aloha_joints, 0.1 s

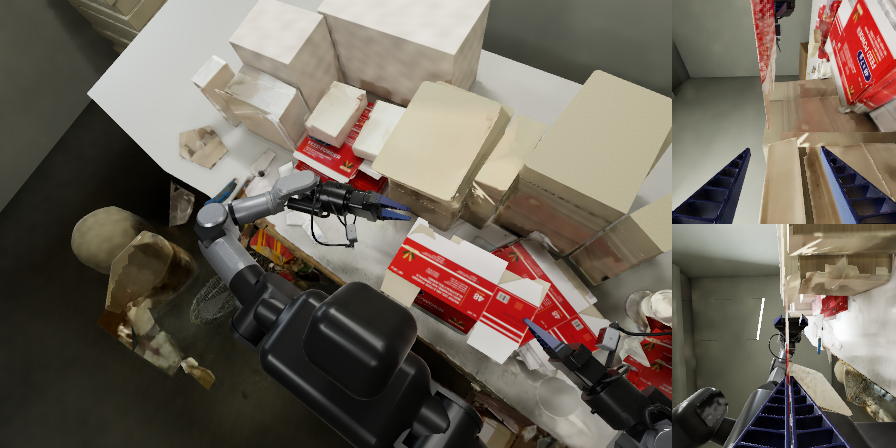R joints 15 -64 -28 -99 -158 83 -84, 277 -271 295, 33 94 -1, 0 -1 -100, 4. L joints -26 81 -31 -114 0 -39 109, 370 80 276, 21 -98 0, 0 0 -100, 71. Camera 117 -117 1176, 14 35 -92, 54 -81 -23
[-0.447, 1.406, -0.540, -1.985, 0.004, -0.685, 1.904, 0.68, 0.256, -1.124, -0.495, -1.734, -2.758, 1.454, -1.472, 0.04]

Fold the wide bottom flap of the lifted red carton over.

[-0.483, 1.350, -0.581, -2.042, -0.030, -0.576, 1.902, 0.68, 0.256, -1.124, -0.495, -1.734, -2.759, 1.454, -1.471, 0.00]
